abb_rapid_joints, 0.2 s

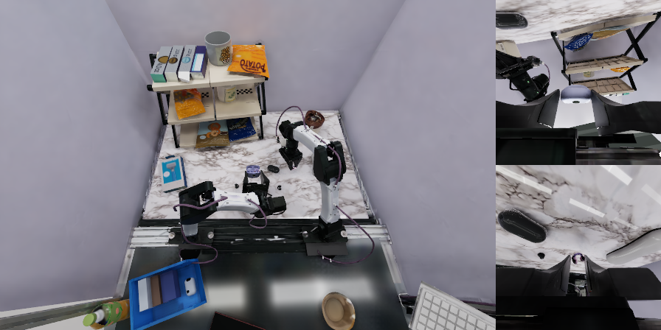R joints 19 125 100 -69 3 -8, 349 -197 51, -7 -6 -100, 46 -89 2, 28. L joints -78 105 65 -46 -67 103, 236 19 165, 91 17 -38, -12 98 15, 63. Camera -166 47 964, 49 0 -87, -1 -100 0
T_ROB_R: MoveAbsJ [18.6,125.3,99.9,-69.5,2.6,-8.5], vmax, fine, tool0;
T_ROB_R: g_MoveTo 28.2;
T_ROB_L: MoveAbsJ [-78.2,104.6,64.7,-46.4,-67.1,102.8], vmax, fine, tool0;
T_ROB_L: g_MoveTo 62.8;

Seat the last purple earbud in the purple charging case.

T_ROB_R: MoveAbsJ [25.4,111.6,95.1,-67.2,3.9,4.1], vmax, fine, tool0;
T_ROB_R: g_MoveTo 23.3;
T_ROB_L: g_MoveTo 22.1;
